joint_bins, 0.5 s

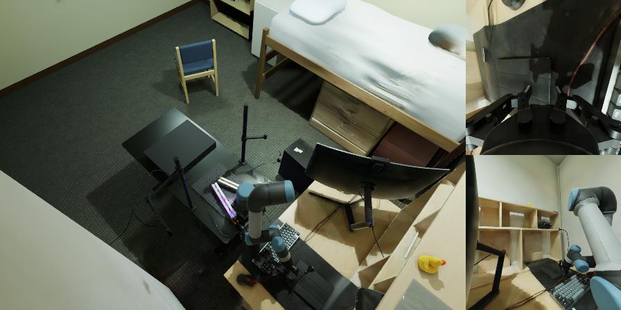R joints -218 -62 138 -192 -70 57, 522 -134 41, 55 0 -84, -84 0 -55, 51. Camera 489 -639 1871, -38 40 -83, 73 69 0

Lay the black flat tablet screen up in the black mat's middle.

121 129 127 130 131 121 134
